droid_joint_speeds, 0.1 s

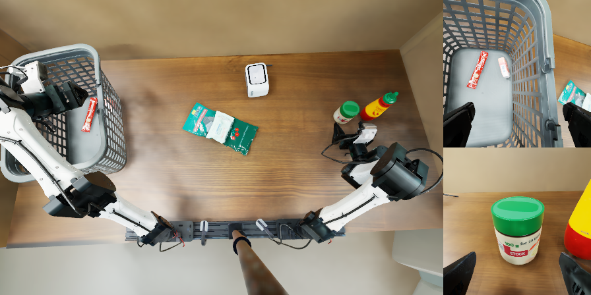R joints -46 128 38 74 -46 -10, 386 -471 46, 98 3 -19, 3 -100 -2, 98. L joints 41 116 137 -86 27 20, 383 481 315, 60 -9 -80, 17 -96 24, 98. Camera 43 34 905, 29 1 -96, -2 -100 -2

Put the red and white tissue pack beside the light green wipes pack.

[0.00, 0.00, 0.00, 0.00, 0.00, 0.00, 0.04, 0.06, 0.21, 0.06, 0.00, 0.02, -0.02, 0.04]
